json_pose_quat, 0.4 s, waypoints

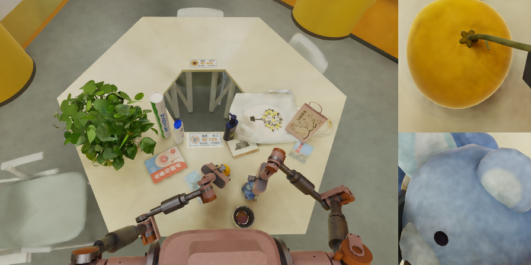R 350 -260 83, 0 0 -100, 93 -37 0, 56. L 435 -90 60, 40 -40 -82, -71 -71 -1, 78. Camera 66 59 1258, 46 -2 -89, -3 -100 1
{"right": {"position": [0.350, -0.260, 0.083], "rotation": [0.002, 0.828, 0.561, 0.000], "gripper": 0.056}, "left": {"position": [0.435, -0.090, 0.060], "rotation": [0.111, 0.881, -0.368, 0.275], "gripper": 0.078}}

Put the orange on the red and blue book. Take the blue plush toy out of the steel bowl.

{"right": {"position": [0.351, -0.258, 0.086], "rotation": [-0.002, 0.827, 0.563, -0.001], "gripper": 0.052}, "left": {"position": [0.445, -0.100, 0.038], "rotation": [0.110, 0.882, -0.366, 0.276]}}
